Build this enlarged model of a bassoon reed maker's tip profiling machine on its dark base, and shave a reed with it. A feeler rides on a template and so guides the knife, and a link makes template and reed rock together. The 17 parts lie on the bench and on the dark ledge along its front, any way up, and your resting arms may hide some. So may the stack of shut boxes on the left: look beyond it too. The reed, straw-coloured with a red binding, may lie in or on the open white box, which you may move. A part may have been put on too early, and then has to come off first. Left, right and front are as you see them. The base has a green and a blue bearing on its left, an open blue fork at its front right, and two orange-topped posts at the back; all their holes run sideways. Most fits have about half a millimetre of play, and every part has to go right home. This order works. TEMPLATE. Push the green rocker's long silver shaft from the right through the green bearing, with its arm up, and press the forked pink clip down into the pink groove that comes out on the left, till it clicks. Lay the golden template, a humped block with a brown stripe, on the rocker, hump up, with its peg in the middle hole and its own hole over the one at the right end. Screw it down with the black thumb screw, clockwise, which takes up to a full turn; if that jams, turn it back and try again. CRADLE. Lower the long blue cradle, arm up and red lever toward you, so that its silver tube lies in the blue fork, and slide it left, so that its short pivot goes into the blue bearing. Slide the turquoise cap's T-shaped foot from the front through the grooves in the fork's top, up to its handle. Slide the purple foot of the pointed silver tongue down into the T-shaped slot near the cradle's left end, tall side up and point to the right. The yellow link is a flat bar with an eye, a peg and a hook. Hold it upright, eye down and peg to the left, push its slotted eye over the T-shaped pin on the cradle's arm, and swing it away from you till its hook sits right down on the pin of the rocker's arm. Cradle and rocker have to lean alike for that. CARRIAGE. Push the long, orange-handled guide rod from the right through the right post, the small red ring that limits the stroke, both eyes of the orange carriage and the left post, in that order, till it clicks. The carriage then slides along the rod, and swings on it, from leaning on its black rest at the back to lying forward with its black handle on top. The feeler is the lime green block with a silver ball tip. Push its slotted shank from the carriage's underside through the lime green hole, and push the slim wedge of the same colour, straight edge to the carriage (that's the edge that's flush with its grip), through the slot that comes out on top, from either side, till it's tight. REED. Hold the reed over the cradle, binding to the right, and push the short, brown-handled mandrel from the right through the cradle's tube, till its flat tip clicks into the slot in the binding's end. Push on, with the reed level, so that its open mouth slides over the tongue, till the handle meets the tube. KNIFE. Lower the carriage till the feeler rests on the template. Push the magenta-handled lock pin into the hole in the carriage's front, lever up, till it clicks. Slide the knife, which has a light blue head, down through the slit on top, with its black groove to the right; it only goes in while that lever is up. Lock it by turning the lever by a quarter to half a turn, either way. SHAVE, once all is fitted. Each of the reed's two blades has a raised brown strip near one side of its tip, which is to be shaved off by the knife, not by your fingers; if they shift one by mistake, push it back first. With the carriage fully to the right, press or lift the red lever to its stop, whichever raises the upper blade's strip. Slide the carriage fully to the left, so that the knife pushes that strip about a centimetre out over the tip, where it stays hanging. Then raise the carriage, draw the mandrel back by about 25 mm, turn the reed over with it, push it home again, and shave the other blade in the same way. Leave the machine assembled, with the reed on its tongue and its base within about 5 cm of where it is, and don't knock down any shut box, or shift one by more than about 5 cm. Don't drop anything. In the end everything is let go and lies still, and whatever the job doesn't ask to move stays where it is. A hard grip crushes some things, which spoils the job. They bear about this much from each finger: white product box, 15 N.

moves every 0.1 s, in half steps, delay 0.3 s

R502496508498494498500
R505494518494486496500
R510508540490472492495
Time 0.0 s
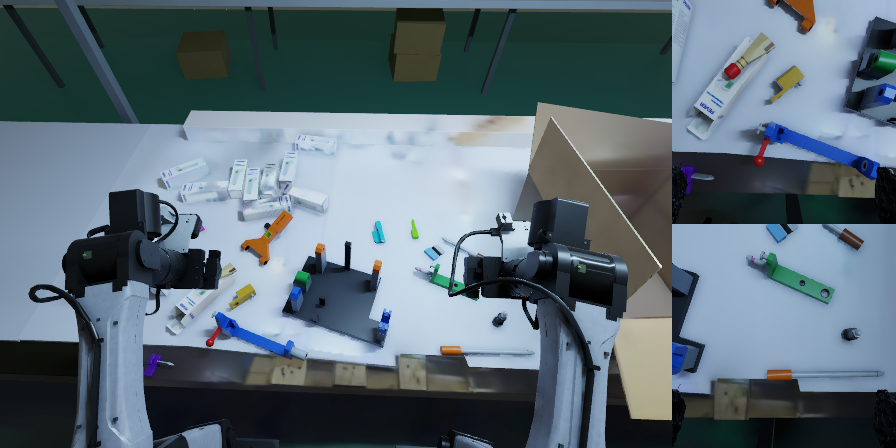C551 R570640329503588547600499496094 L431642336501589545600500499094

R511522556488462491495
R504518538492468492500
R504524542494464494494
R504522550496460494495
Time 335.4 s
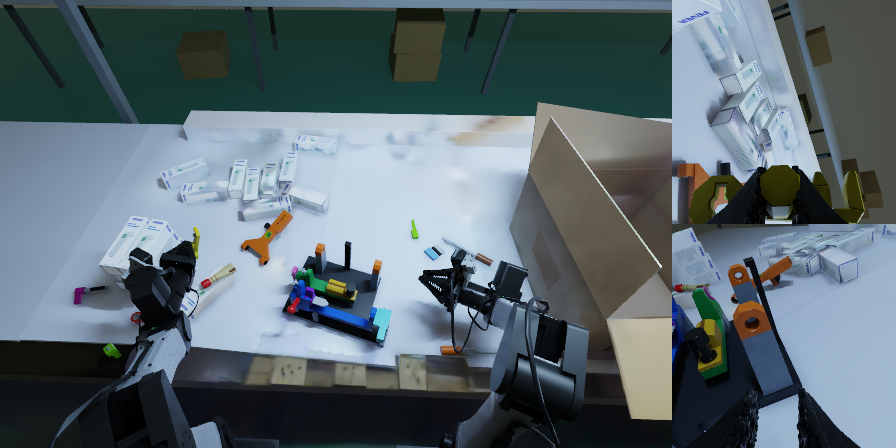C551 R551687359418518554557524579022 L412663368496517598532407517014

L570536507489532483490
L574544504487536479490
L564542503487530483490
L570546499485534481490
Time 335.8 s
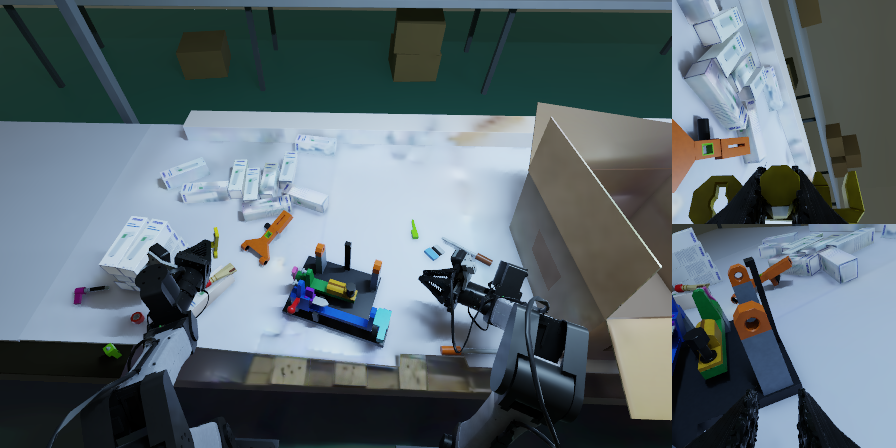C551 R551687359418518554557524579022 L422664369513517598528405512014

L576546494485536481490
L562540497487530483490
L568544493483534483490
L574546490483536481490
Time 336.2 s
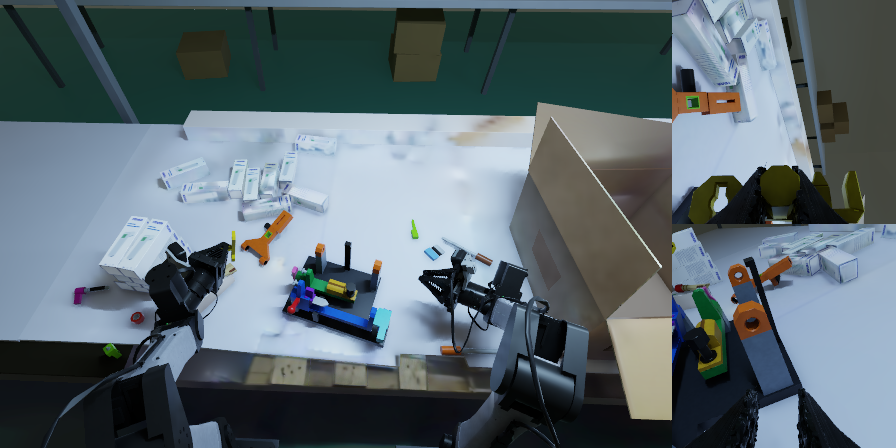C551 R551687359418518554557524579022 L433667369530518594523403511014

L560540493485530485490
L566542489483534483490
L565540485481534483490
L555538487483530485490
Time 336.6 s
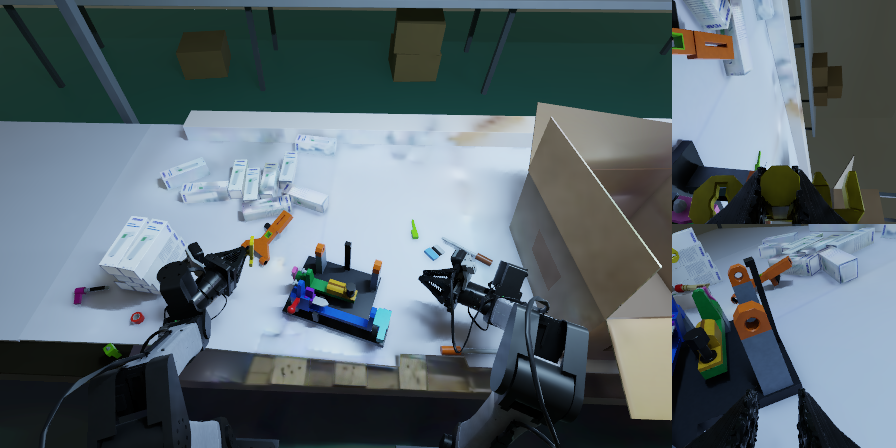C551 R551687359418518554557524579022 L444671368547519586517402513014

L551536485483528485490
L545532486483526487490
L545530486485526487490
L536526490488520491490
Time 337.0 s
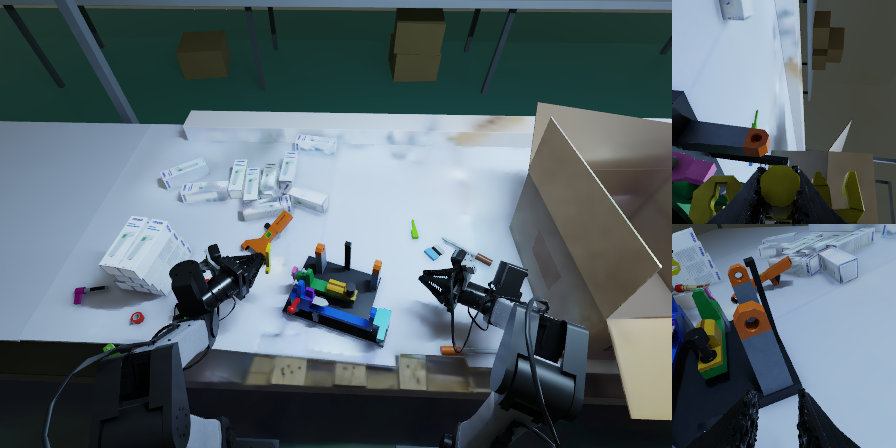C551 R551687359418518554557524579022 L453674365561520576512402516014

L528524493488518491490
L524522493488514493490
L522522493488514493490
L518520497490512494490
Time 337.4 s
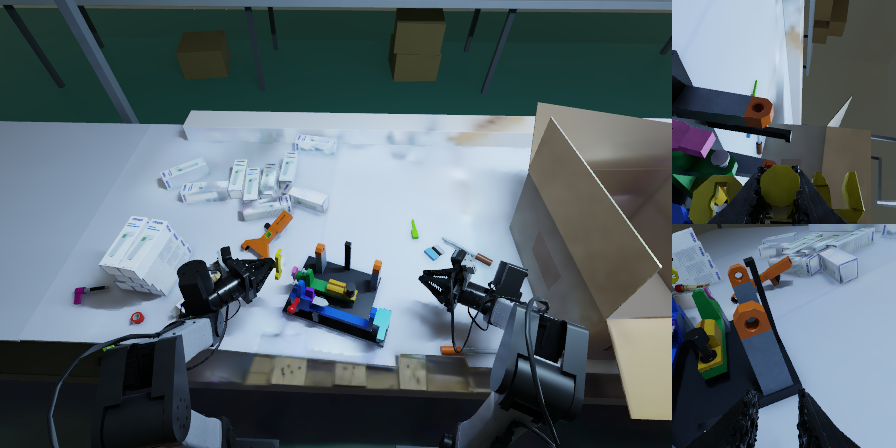C551 R551687359418518554557524579022 L459676363570519568509402518014

L514522499490508494490
L514520499490504496490
L512518501492502496490
L508518502492502498490
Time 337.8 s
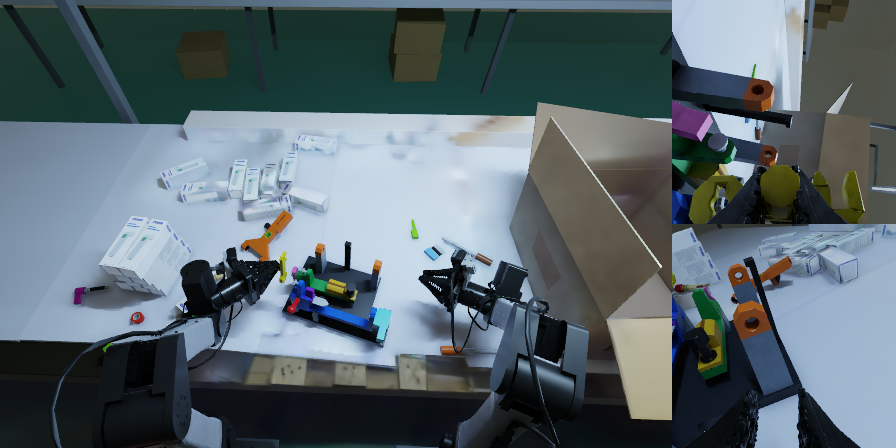C551 R551687359418518554557524579022 L462677362574519564508402519014

L504520502492500498490
L502522502490500498490
L504522502490500498490
L504522502490498498490
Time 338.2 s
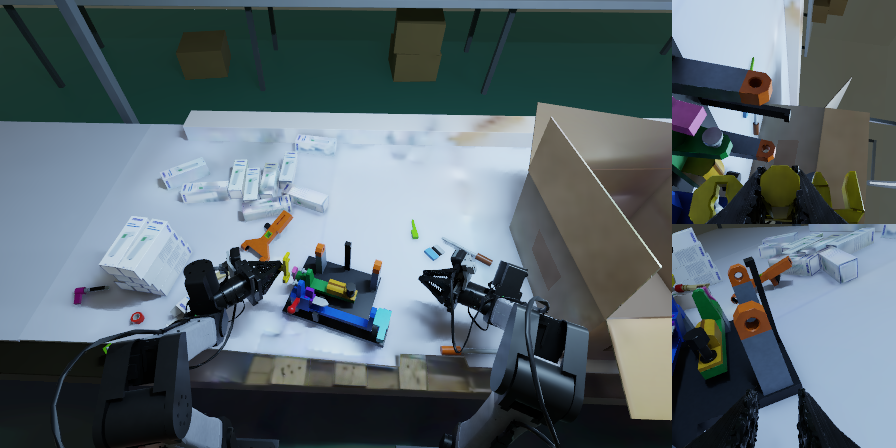C551 R551687359418518554557524579022 L464676361576518563508402519014

L504522500490498498490
L502522500492498498490
L500522502492498500490
L500520504492498500490
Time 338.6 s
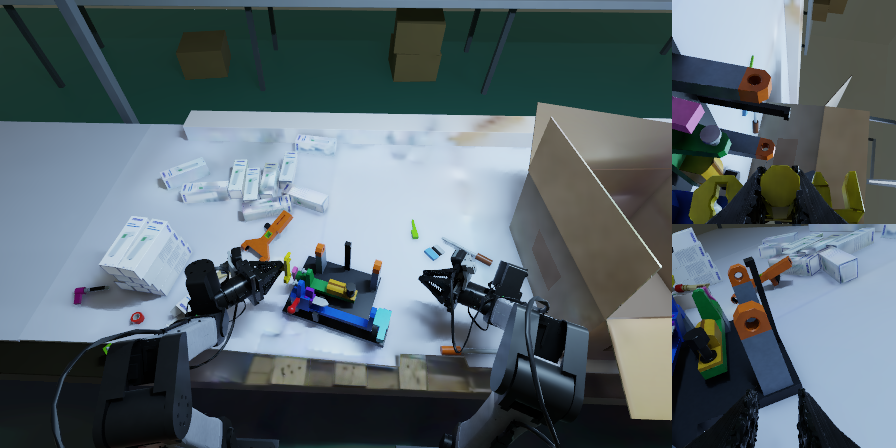C551 R551687359418518554557524579022 L465676361576518562507402519014

L500520504492498500490
L498520504492496500490
L498520504492496500490
L496520504492496500490
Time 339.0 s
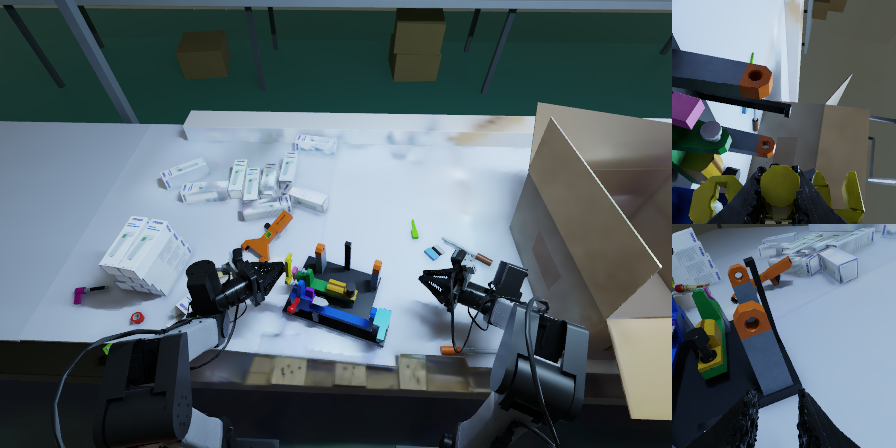C551 R551687359418518554557524579022 L466677361577518562507402519014

L496520504492496500490
L496518504492496500490
L498518502492498500490
L498514500494498500490
L500510500
L500506498
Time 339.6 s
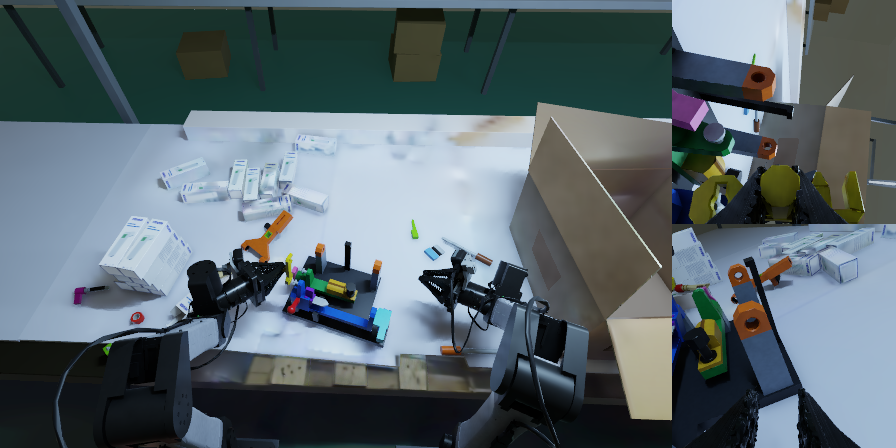C551 R551687359418518554557524579022 L466677361576519562507402520014

L502506498
L502504498
hold
hold
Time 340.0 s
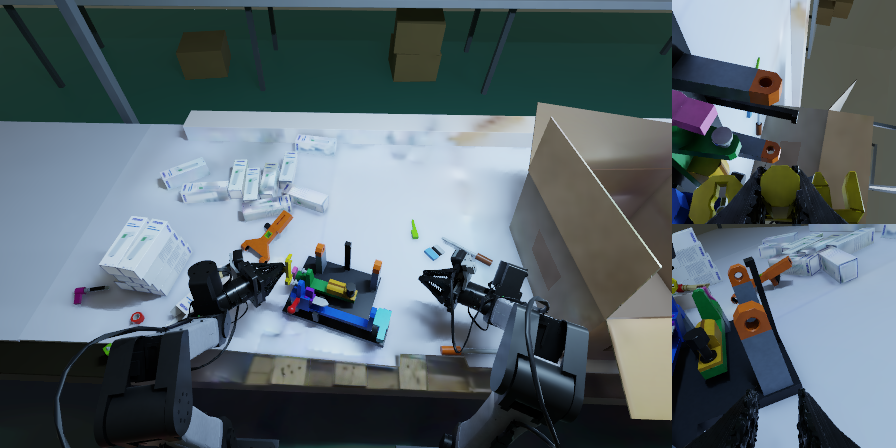C551 R551687359418518554557524579022 L465679361575520563507403522014

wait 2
L502500498
L504500498
L506498498500502498490
L506496498
L506496498
L508496496
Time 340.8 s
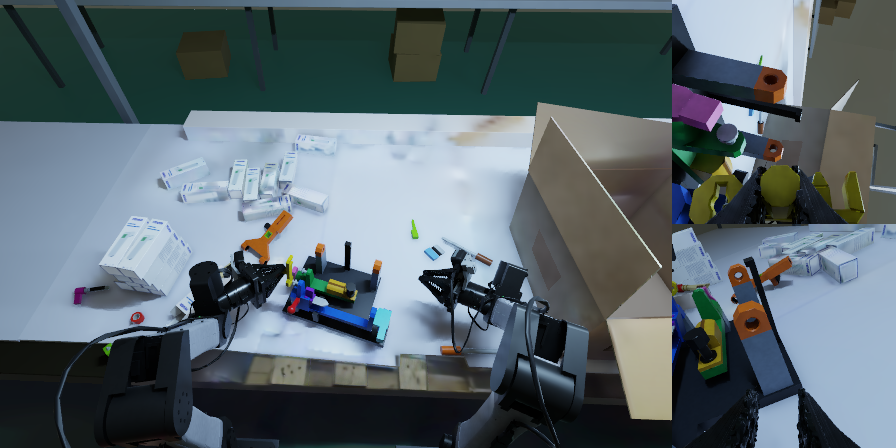C551 R551687359418518554557524579022 L466680361576521562507403524014

L506494498
L502490500
L500488502
L500488502
